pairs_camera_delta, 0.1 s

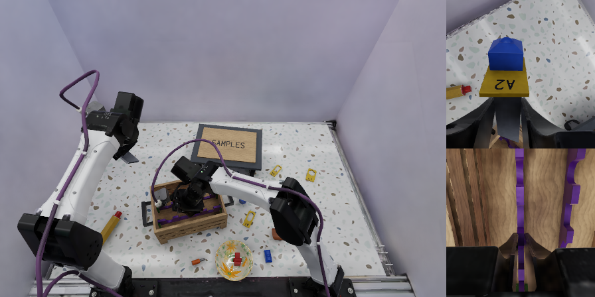R -122 228 835, -49 65 58, -26 -74 62, 8. L -329 1 751, -60 7 80, 55 -69 47, 28. Camera 871, 2 -62 -78

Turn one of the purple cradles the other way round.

R: position x=+1 y=+7 z=+8 rotation rx=-0.3 ry=+1.3 rz=-0.3 grip=-8 | L: grip=-28
